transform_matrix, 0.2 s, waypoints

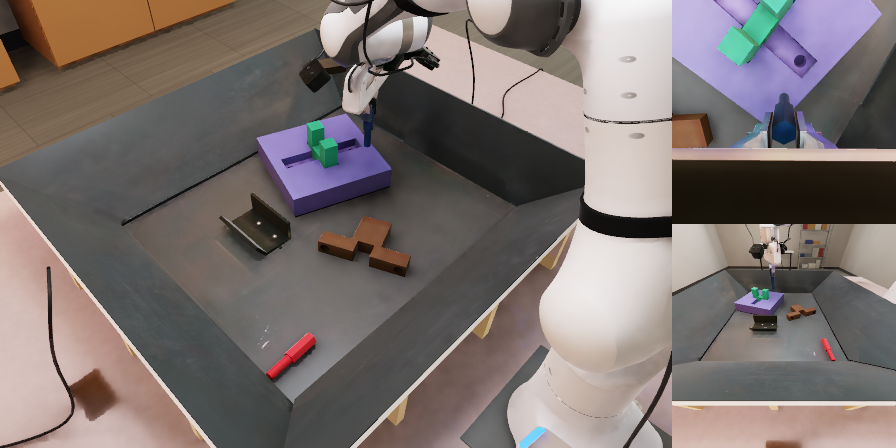R 604 -221 167, 0 0 -100, 36 -93 0, 20. Camera -19 480 803, 50 -49 -72, -70 -72 0
matrix: 0.931 0.365 0.004 0.604 0.365 -0.931 -0.001 -0.221 0.003 0.002 -1.000 0.167; gripper: 0.020

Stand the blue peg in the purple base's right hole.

matrix: 0.921 0.389 0.002 0.637 0.389 -0.921 -0.001 -0.227 0.002 0.002 -1.000 0.158; gripper: 0.000
